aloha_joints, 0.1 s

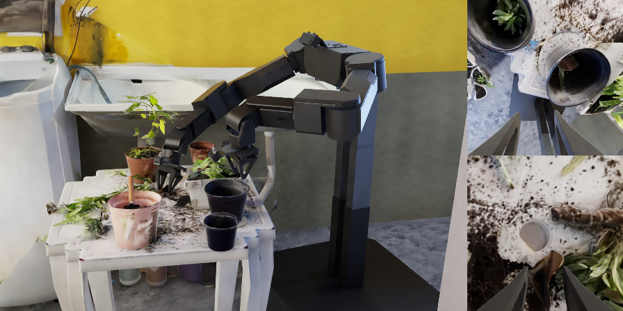R joints -60 17 80 -50 -63 10 42, 606 -64 29, 36 35 -86, 72 -70 2, 38. L joints 80 -49 -86 97 106 62 -73, 449 267 197, -5 -17 -98, 28 -95 14, 38. Camera 978 1692 805, -32 -88 -34, -94 34 0
[1.388, -0.858, -1.496, 1.696, 1.852, 1.082, -1.281, 0.38, -1.052, 0.296, 1.398, -0.877, -1.100, 0.181, 0.732, 0.38]

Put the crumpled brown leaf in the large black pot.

[1.388, -0.858, -1.496, 1.696, 1.852, 1.082, -1.281, 0.40, -1.059, 0.301, 1.389, -0.895, -1.112, 0.191, 0.734, 0.32]
